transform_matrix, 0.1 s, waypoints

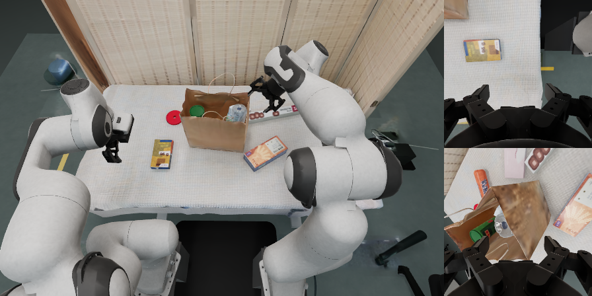R 576 -110 303, 2 50 -87, -50 -75 -44, 85. L 306 378 319, 2 -1 -100, -100 -2 -2, 85. Camera -122 -13 1114, 50 3 -86, 8 -100 0
right matrix: 0.866 -0.499 0.021 0.576 -0.442 -0.745 0.499 -0.110 -0.234 -0.442 -0.866 0.303; gripper: 0.085
left matrix: 0.023 -0.999 0.022 0.306 -1.000 -0.023 -0.009 0.378 0.010 -0.022 -1.000 0.319; gripper: 0.085

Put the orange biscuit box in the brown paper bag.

right matrix: 0.672 -0.740 -0.034 0.578 -0.567 -0.543 0.619 -0.163 -0.477 -0.397 -0.785 0.247
left matrix: 0.023 -0.999 0.022 0.307 -1.000 -0.023 -0.009 0.377 0.009 -0.022 -1.000 0.319
